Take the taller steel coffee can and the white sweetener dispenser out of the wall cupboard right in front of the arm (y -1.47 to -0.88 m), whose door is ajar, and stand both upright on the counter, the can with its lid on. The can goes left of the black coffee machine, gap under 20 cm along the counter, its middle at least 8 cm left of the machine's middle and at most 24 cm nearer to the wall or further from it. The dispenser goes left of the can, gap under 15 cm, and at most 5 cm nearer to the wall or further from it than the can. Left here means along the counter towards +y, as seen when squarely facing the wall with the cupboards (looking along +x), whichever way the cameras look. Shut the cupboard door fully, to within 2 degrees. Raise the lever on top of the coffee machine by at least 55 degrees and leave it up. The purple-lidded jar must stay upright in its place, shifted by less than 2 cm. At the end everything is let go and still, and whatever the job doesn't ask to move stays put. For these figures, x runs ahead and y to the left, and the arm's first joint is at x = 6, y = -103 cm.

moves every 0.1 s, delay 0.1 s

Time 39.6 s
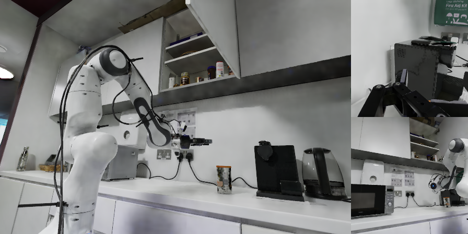C485 R549467485600498503503500400081e423409401

R477424494499491502500
R479424495499491503500
R480423496499491502500
R481423497499491502495
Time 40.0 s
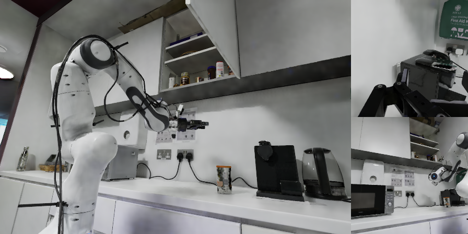C485 R543444485599499510510500401080e414411387

R482423498499491502495
R483424500499491502494
R485424501499491501500
R488424504498491501500
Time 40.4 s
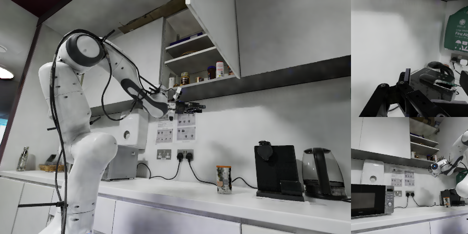C485 R539417484599499517517501401072e409413379

R491424506498492501500
R496424509498493501500
R499425512499494500500
R505425516499496500500
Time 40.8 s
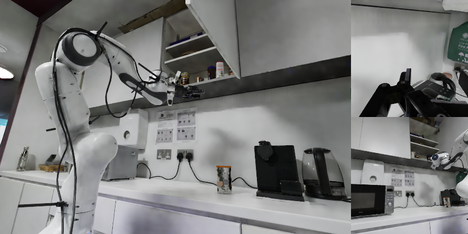C485 R537396484598500521521501402072e409413377

R510426520498497500500
R517426524
R521425526498500500500
R525424527
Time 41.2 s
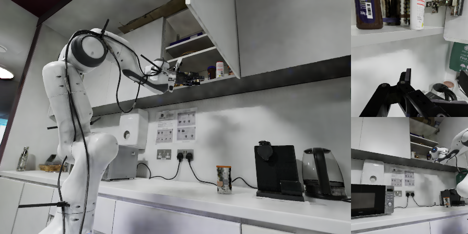C485 R539372487597500523523501403072e415411383

R526422527498503500500
R526421527498503499500
R526419527499504499500
R519440522499503498500
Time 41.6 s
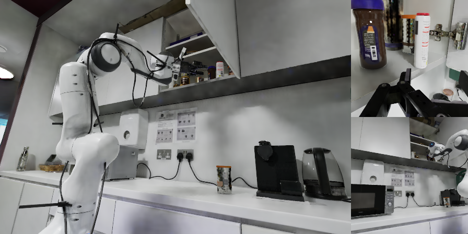C485 R545353492598501521521501402072e422409394

R513461517499502498500
R507480511
R503489505
R501492501
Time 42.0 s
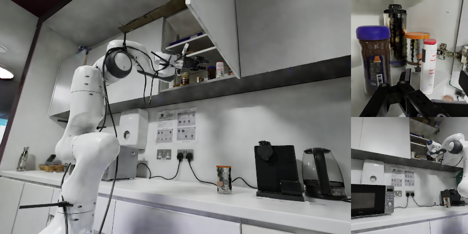C485 R549343496598500519519501402072e428409405

R499494499
R499496499
hold
hold
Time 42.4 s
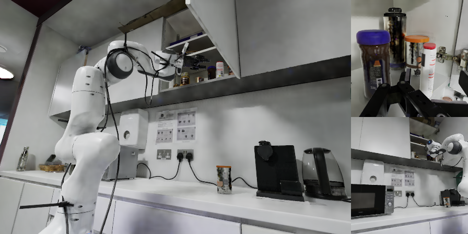C485 R548341496598500519519500402072e429410407

hold
hold
hold
hold
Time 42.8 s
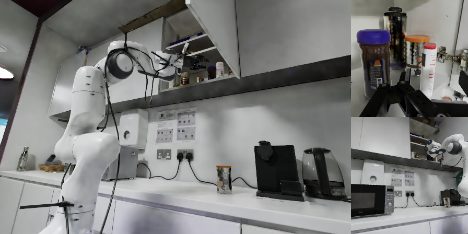C485 R549341497598500519519500402072e430410407

hold
R514500503500504500483
R529499507500507500483
R536498510500509500487
R540497512500507499500
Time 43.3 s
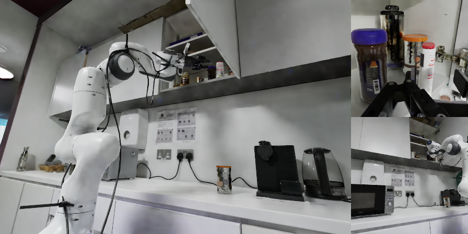C485 R552342496599501515515500401057e431410410

R538495510500505498500
R535493505500503498500
R530491502500502497500
R525490501500501497500
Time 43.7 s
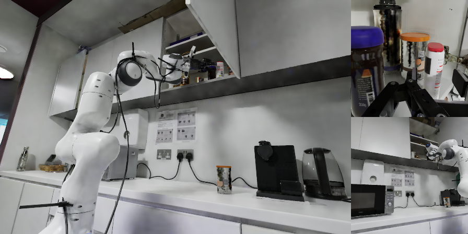C485 R562343500599503511511499401056e438413420

R518490501500500496500
R516491501500499497500
R515492500501499497500
R515493499501499497500
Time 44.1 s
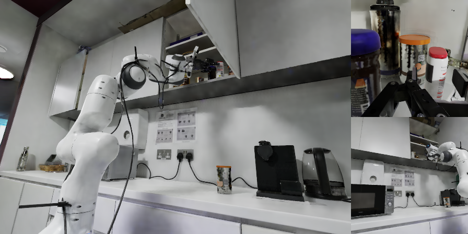C485 R566342500599503510510499400056e441415424

R516493499500500497500
R517494499500500497500
R516494500500500497500
R514495499501500497500
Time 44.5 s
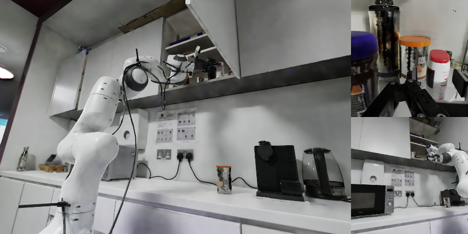C485 R569342501599503510510499400056e444417427

R511494498501499497500
R508494497501499497500
R507494496500499497500
R506495496500499497500
